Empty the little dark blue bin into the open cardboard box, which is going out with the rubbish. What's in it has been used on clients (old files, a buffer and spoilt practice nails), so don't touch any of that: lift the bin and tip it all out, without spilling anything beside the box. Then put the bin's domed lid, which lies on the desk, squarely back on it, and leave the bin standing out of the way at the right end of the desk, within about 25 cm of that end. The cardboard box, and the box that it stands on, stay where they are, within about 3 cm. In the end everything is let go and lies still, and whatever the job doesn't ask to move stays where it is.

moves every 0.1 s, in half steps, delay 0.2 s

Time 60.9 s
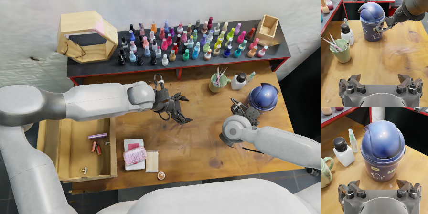C570 R603743330543577547573501432089e641645254 L537724323569571509512500401089e415628291

done
